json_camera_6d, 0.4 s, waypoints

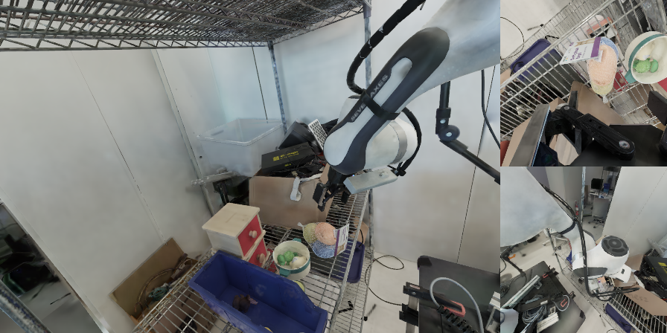R 264 127 649, 1 83 55, -93 21 -30, 88. Camera 612, -23 -90 -36
{"arm": {"position": [0.264, 0.127, 0.649], "rotation": [0.364, 0.514, -0.777, -0.931, 0.210, -0.298], "gripper": 0.088}}

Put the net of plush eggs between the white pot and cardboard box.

{"arm": {"position": [0.265, 0.125, 0.643], "rotation": [0.358, 0.508, -0.784, -0.934, 0.208, -0.291], "gripper": 0.088}}
